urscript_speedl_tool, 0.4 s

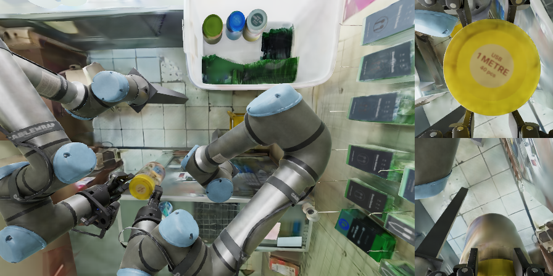R -227 556 -325, -20 98 9, -41 0 -91, 41. L -327 560 -282, 26 97 -4, -42 8 -90, 40. Camera 1257, -5 98 -20, 100 6 0

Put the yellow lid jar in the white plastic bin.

speedl(in_tool([-0.005, -0.059, 0.002, 0.00, 0.00, 0.00]), a=5) # right
rq_move(138) # right
speedl(in_tool([-0.006, -0.058, 0.001, 0.00, 0.00, 0.00]), a=5) # left
rq_move(139) # left
